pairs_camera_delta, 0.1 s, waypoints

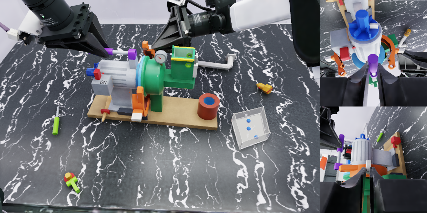R -9 -155 607, -98 19 4, 10 33 94, 9. L -128 -121 514, 30 48 83, 14 -88 46, 14. Camera 483, -2 -67 -74

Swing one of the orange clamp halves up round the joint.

R: position x=+0 y=+1 z=-16 rotation rx=+3.2 ry=+0.4 rz=-0.4 grip=-9 | L: position x=+0 y=+0 z=+0 rotation rx=-0.2 ry=-0.2 rz=-0.1 grip=-14
